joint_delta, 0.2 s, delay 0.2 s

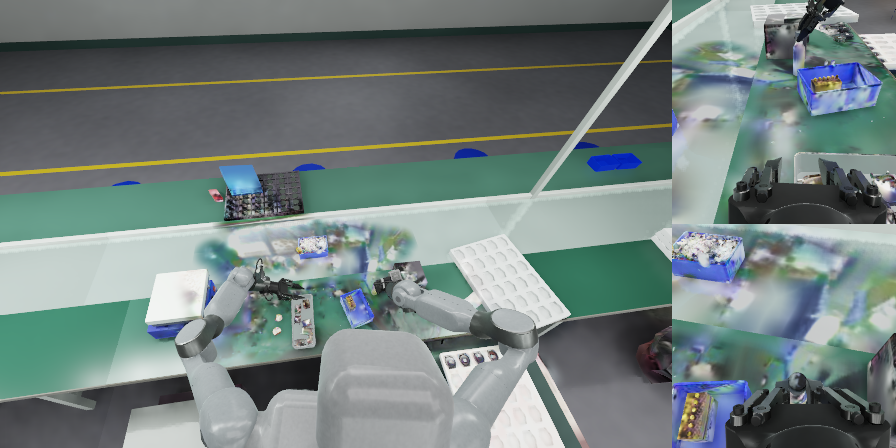R joints 19 44 -85 89 103 -18 21, 621 -154 101, 55 25 -80, 41 -91 0, 19. L joints 9 -53 40 -41 -36 -16 64, 569 174 68, 13 -83 -55, -99 -16 0, 44. Camera -41 21 1332, 63 1 -78, 5 -100 2

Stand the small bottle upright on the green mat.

R493505499491496506497490 L500500500500500500500501
